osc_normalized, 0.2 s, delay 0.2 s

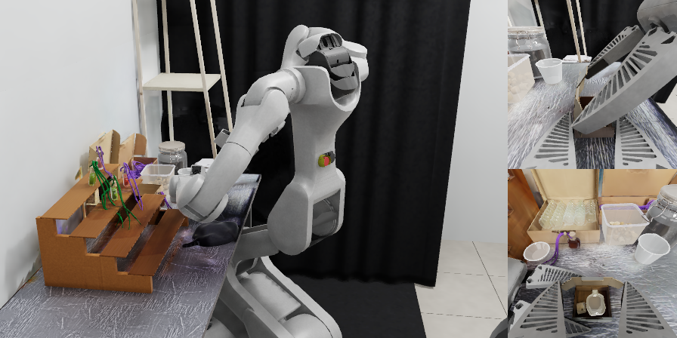R 196 15 69, 57 36 -74, 54 -84 0, 105. L 178 24 22, 47 -75 -47, -85 -53 1, 74. Base. Camera -1224 1324 831, 63 -69 -34, -74 -67 0

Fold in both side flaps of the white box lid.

[-0.014, -0.024, -0.006, -0.002, 0.001, -0.005, -0.60, 0.000, 0.000, 0.000, 0.000, 0.000, 0.000, -0.19, 0.000, 0.000, 0.000]
